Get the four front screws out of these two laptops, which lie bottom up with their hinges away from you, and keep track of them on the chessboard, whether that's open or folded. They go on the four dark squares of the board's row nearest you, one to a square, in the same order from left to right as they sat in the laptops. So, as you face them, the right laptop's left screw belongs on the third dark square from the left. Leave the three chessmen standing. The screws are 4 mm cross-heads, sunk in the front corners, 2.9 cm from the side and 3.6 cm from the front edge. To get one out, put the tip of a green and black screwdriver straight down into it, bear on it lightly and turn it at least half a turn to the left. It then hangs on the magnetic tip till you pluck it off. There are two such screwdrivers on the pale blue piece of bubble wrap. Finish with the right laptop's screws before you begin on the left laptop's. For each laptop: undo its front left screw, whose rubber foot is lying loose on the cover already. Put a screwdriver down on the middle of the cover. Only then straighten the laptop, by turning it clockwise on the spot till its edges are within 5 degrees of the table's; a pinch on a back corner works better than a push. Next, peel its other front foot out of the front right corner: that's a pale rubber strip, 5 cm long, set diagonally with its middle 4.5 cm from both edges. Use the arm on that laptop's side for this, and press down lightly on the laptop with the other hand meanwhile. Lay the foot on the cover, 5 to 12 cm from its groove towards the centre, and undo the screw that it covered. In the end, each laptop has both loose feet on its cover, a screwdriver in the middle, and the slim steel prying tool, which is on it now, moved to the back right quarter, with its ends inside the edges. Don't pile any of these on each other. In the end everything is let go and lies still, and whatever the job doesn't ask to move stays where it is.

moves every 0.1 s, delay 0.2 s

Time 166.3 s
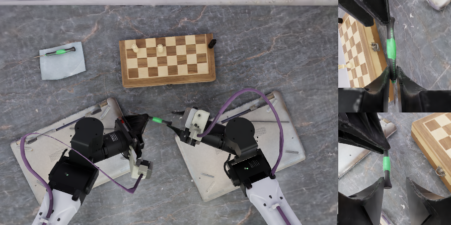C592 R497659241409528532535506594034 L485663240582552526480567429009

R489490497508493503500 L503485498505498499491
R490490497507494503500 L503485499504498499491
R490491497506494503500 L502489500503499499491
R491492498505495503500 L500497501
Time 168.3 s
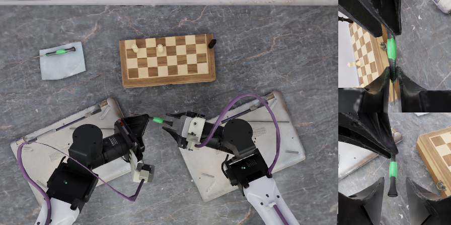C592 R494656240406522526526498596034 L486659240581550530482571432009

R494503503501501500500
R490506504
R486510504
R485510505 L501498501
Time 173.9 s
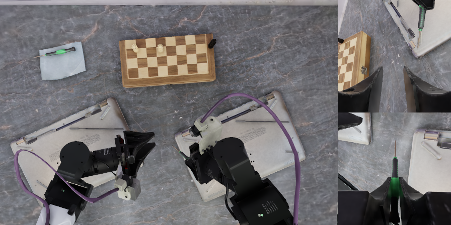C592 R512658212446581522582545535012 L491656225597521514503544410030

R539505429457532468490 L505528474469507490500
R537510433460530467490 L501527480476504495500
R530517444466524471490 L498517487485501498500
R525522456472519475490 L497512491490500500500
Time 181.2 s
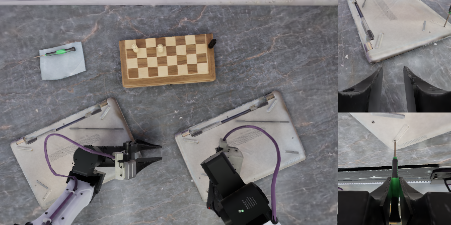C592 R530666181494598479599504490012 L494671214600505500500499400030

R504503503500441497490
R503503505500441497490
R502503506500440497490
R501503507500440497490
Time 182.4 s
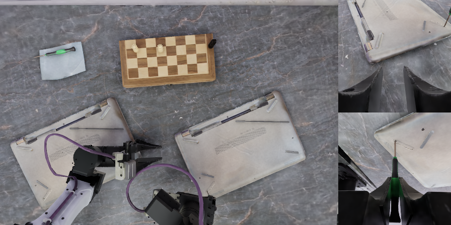C592 R530667182522598498502501600012 L494671214600505500500498400030

R494503507501440499490
R493503507501440499490
R494503505501442499490
R494503504500443498490
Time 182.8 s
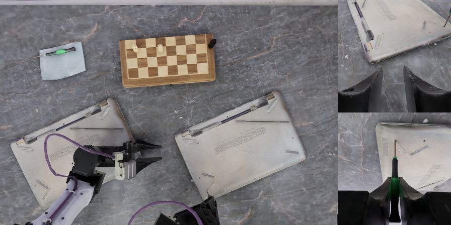C592 R530667182519598511448500585012 L494671214600505500500498400030

R496500502500449497490
R497496501499454497490
R498492501500462497490
R498487500500468498490
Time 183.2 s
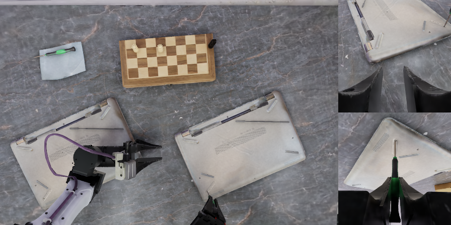C592 R529666182510598519413500549012 L494671214600505500500499400030

R498485501501477500490
R499484501501485501490
R500488500501492501490
R501492499500496500490
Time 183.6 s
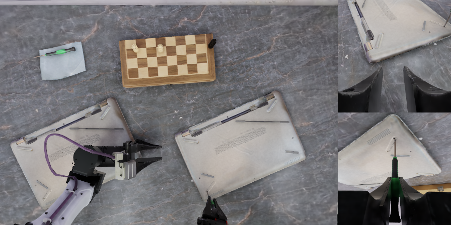C592 R528665182505597522402501522012 L494671214600505500500499400030

R501494499
R502494499
R502494499
R502494499
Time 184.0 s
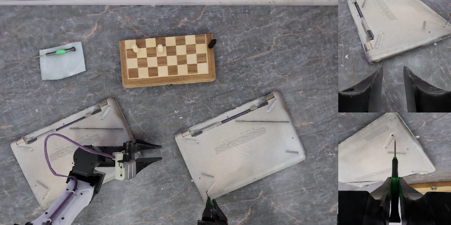C592 R528664182504597523401500517012 L494671214600505500500499400030

R502494499
R501495499
R501495500
R499496501
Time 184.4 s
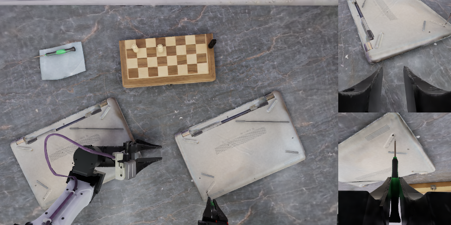C592 R528663182504597522401500517012 L494671214600505500500499400030

R498496501
R497496502
R497497501
R498499501
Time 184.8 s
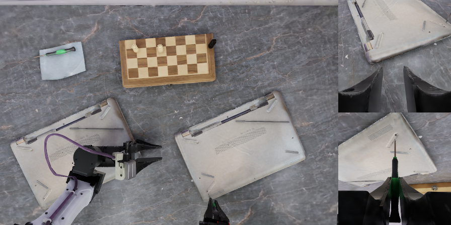C592 R529663181505597522401501517012 L494671214600505500500499400030

hold
hold
hold
R497501499496502507490 L504503499498500503484
R495503497492505513490 L508507499495501506484
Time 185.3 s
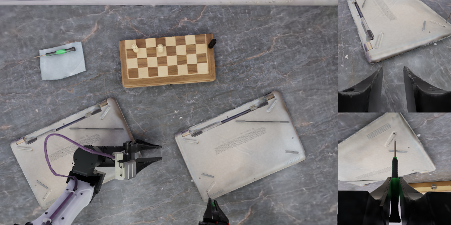C592 R529662182504597522401500517012 L494671214600505500500499400030

R497502501486512525490 L519505500495503510488
R498502503482518534490 L530501501496505513500
R503503508479523540490 L539498502499506517500
R505505508477524543490 L541501501499506521500
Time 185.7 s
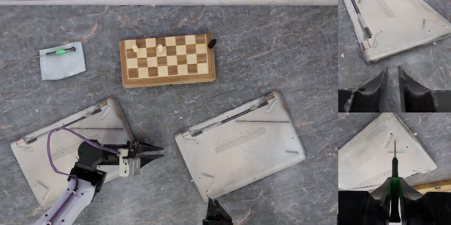C592 R530660184489598514406485530012 L498671215599510496496494400015

R505506510476524545490 L539507500499506525500
R503505513476525546490 L536513498499507528500
R503504516477525547490 L534517497500508530500
R503503519478525547490 L532525496500509532500
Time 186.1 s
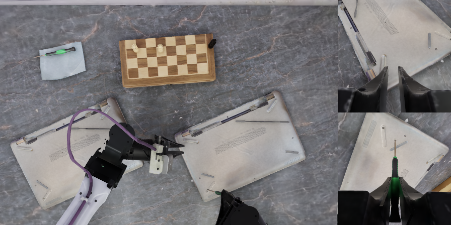C592 R536660189460591504428465560012 L512665218597523489489498401015

R507508524477526548490 L530534496500509532500
R510510527476527548490 L527535496500508531500
R513512532475528549490 L522528498502506522500
R515512535475528549490 L519520501503505515500
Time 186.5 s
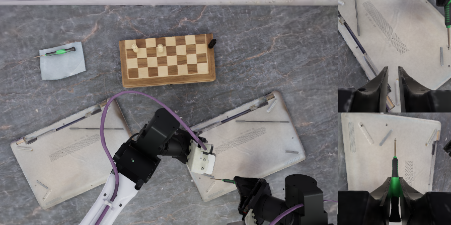C592 R543661198429570506467459585012 L527662222588543482480501402015

R515512536477526547490 L507519498501503510500
R515510538479524545490 L502518499500501507500
R511506533485518535490 L497520496498500506500
R508503527490512526490 L498519497498500505500
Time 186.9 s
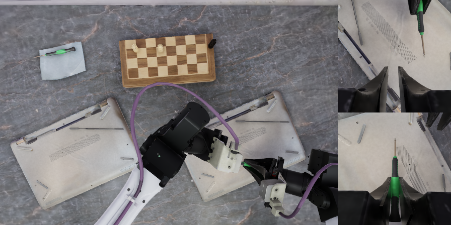C592 R551669209411542517510480598012 L534662223582554480475503403015

R501498516495506517490 L499518497499501504500
R497494508498503512490 L499517497499501504500
R495494503499502510490 L500515497499501503500
R495495501499501509490 L500510498
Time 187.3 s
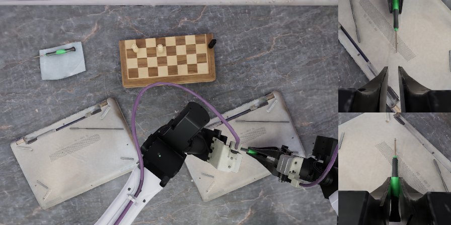C592 R554672217407526525525495597012 L533665223581556480475501403015

R495496501499501508490 L501504499
R495496500499501507490
R496497500499501506490 L501498500
R497499499499500505490 L501498501
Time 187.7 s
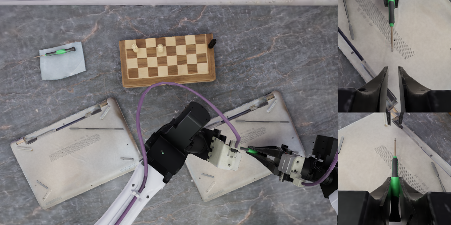C592 R554670217406523526526496597012 L533668222579557479474499403015

R497501498498500503490 L501498500
R498503497 L501498501
R499501497 L501498501
R500500497 L501498501
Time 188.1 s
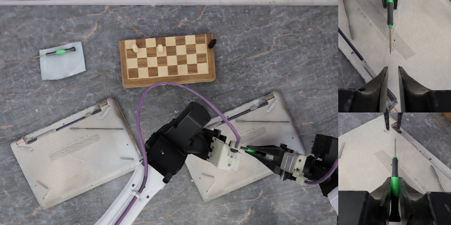C592 R553670218406519526526498596012 L533668222579557479474499403015

R500501498 L501498501
R500501498 L501498500
R500500498
R500500498
R500501498
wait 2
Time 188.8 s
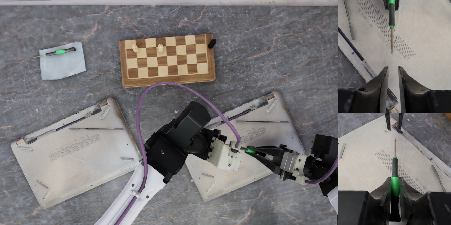C592 R553670217405519526527499596012 L533667223579557479474500403015

hold
hold
hold
L502499500
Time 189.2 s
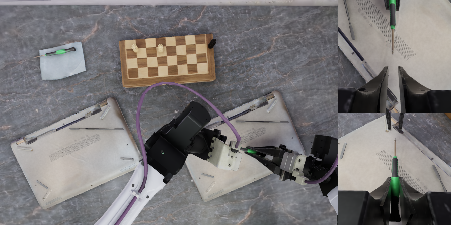C592 R553670217405519526526499596012 L534667223579557479474500403015

L504500499
L509500498500499500500
L513501497
L516502497
L516505497
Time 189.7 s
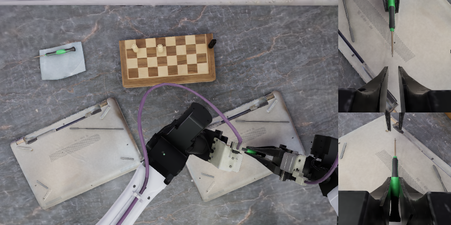C592 R553670217405519526526499596012 L535667222579557478473501404015

L512507499
L508507500498498502500
L504505502499498502500
L502504504
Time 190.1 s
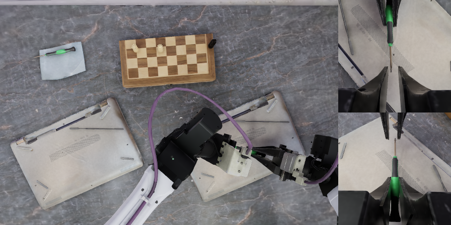C592 R553670217405519526526499596012 L540667220580556478472501404015

L499504503499498502500
L499505502498498502500
L498506501498498502500
L498506501498498502500
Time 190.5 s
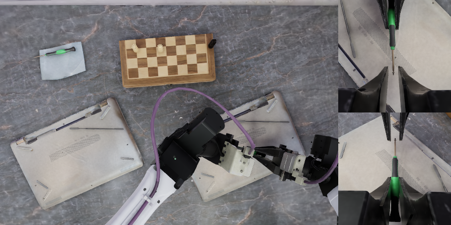C592 R553670217405520526526499596012 L541667220580556478472502404015

L498505501498498502500
L498504501
L499503501
hold
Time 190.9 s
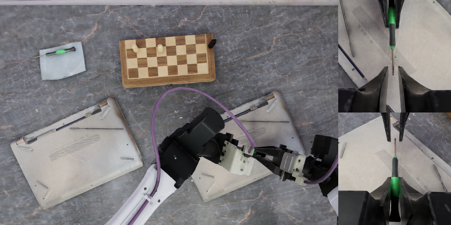C592 R553670217405520526526499596012 L541668220580556479473501404015

hold
hold
hold
hold
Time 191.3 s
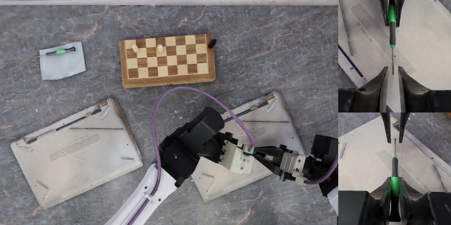C592 R553670217405520526526499596012 L541668220579557479474500403015

hold
L499500500500500500495
L499499500500500500495
L499499500500500500495
L499499500500500500495
L500499500500500500495
L500499500500500500495
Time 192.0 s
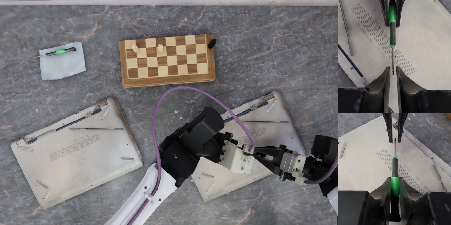C592 R553670217405520526526499596012 L541668220579557479474500403007

hold
hold
hold
L500499500500500500509
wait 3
L497500501
L495500501501501500500
L489500504
L484500504500500500500
R500500501 L477499514500494502500
R500500502 L469498526499488504500
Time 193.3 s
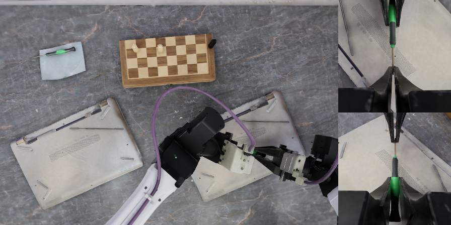C592 R553670217406520526526499596012 L541668220579557479474500403003

R502501504501501499490 L459493548498474507500
R504502506501503498490 L450489570498462509500
R506506505500506497490 L441485590499450510500
R507510503498509495490 L440479601502445509500
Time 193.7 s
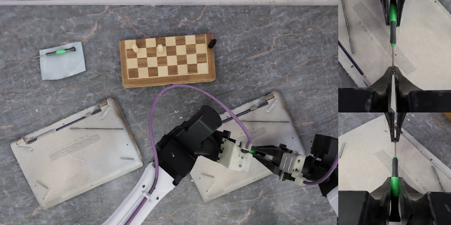C592 R553670218406520526526496596012 L538668223580557482480497402003

R505512502499508495490 L451473590503446505500
R504513503500507495490 L462468581505448502500
R503513503500504497490 L467468578507450499500
R502513502 L464473581508450497500
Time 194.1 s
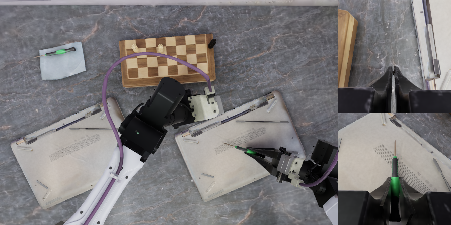C592 R554673217408523532532497595012 L517669250571567519531494405003

R501509503499501499490 L465487571507458497500
R500509501 L468502561505465497500
R500509500497500501490 L480515539503478498500
R500509499497500501490 L492518523503488499500
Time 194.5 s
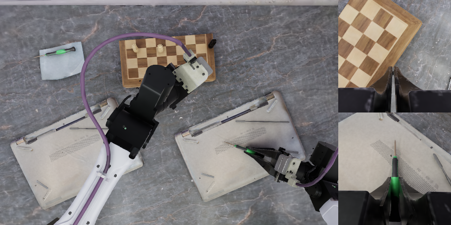C592 R554675217409524534534495594012 L508660268557565550567499425003

R499508499496500501490 L498512514504494499500
R500507499497500501490 L500508511504497498500
R500506499 L500509508504498499500
R500506500 L499513506502498500500
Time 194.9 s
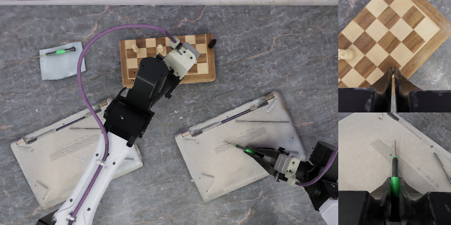C592 R554676217409524534534496594012 L504665274550565557576499435003

R500505500 L499515503
R500503501 L498514503
L498514503
L498513504
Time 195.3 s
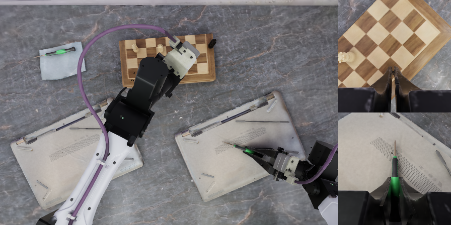C592 R554677216409524534534498594012 L504665275550564558576499435003

L498511504
L498511504
L498511504
L499510503
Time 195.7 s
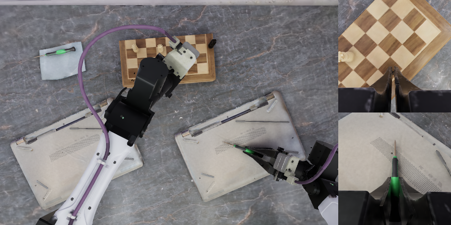C592 R554677216409524534534498594012 L504666275550564558576499435003

L499506503
L500502502
hold
hold
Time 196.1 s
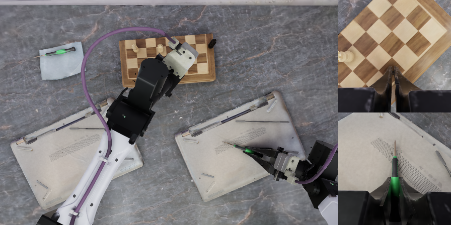C592 R554677217409524534534498594012 L504669275549564559577500436003

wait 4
L500500500
L499501500
L499502500
L499503500
L500504499
L500504499
L501502499
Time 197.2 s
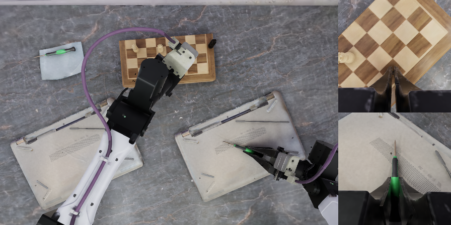C592 R554677217409524534534498594012 L504669276549564559577500436003

L501500501
hold
hold
R500500500500500499515 L501500501501500499514
R500501500500500499515 L501500500501500500506
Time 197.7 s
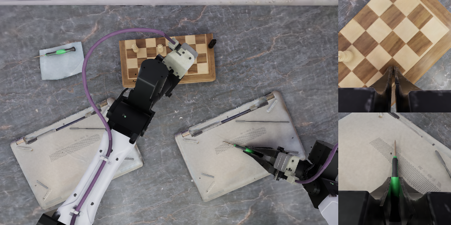C592 R554677217409524534534498594012 L504670275549564559577500436003

R500500500500500499513
R501500500
hold
hold
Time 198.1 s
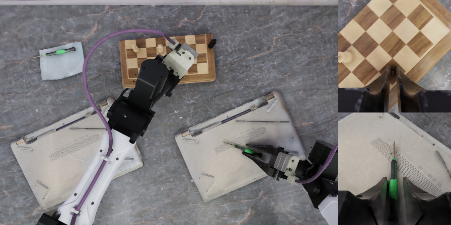C592 R554677217409524534534499594026 L504670276549564560577501436008

hold
R500497499499500500500
R499494497
R500487496496501500500 L499499499
R500481496495501500500 L498499499499500500500
R506478505489506497500 L498494498
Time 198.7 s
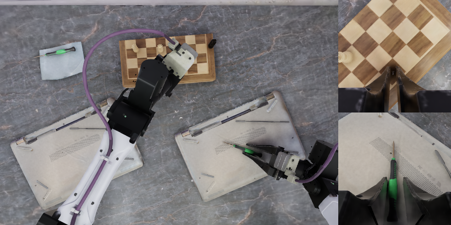C592 R555677217409525534535499594026 L504670276549564560577501436008

R511476515485510495500 L498489498
R523480535477520490500 L504479495500501499500
R532485550471528485500 L508470492501502498500
R536490561468537482500 L520464478503504496500
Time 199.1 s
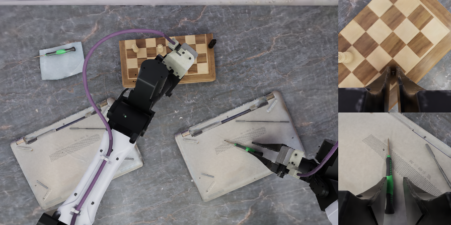C592 R559674220415537537542504591026 L504670276549563560577501436008

R538497564467543481500 L531458465505506493500
R537506560469546483500 L544458445507509491500
R536510558472546484500 L556457434510511489500
R527512548480537488500 L558461432511512487500
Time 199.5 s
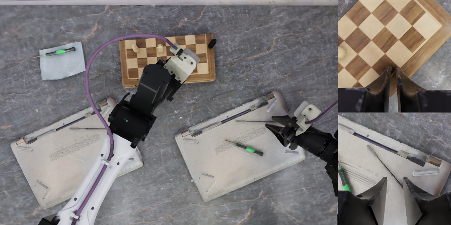C592 R571670242441563550570509571026 L506670270551564558575500434008

R517512540486528491500 L556465435512511486500
R504512520492516497500 L551470438511509485500
R496509510496507501500 L549471438511509485500
R491504503499502503500 L549471437511509484500
